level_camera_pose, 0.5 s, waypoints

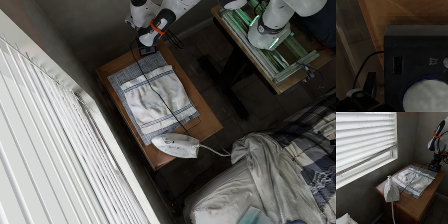R -121 1110 690, 0 100 0, 25 0 -97, 87. Camera 1144, 0 97 26, 100 0 0
R470777423500600500525500403087

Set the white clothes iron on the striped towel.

R471756420500600500524500403088
